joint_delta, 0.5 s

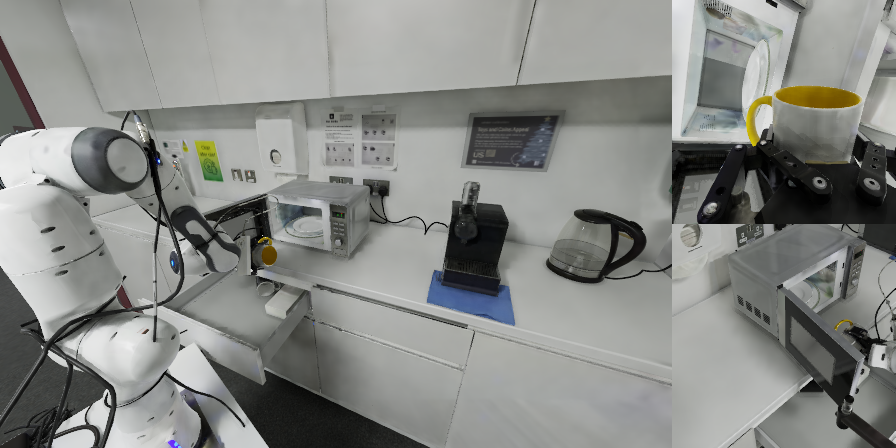R joints 27 -2 10 -149 -137 141 50, 479 275 61, 90 14 -41, -34 -35 -87, 82. Camera 43 -552 594, 66 63 -41, 68 -74 -4

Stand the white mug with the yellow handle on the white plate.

R488562486577429366033460
